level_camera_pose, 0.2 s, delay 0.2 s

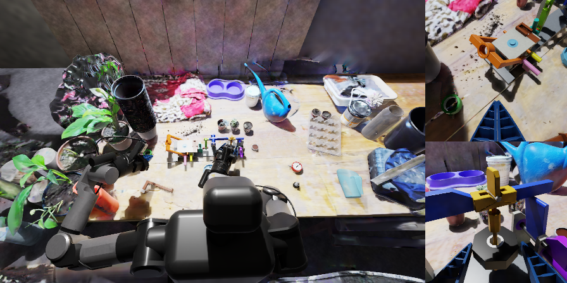R 107 1087 609, 33 26 91, 94 1 -34, 59. L -296 982 490, 46 65 61, 80 1 -60, 0. Camera 1154, 1 86 51, 100 -1 0
R527772402533526591594501466059 L426745372546565561580501440000

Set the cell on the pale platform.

R522764395521527594595518473059 L451750371544578543566504425000
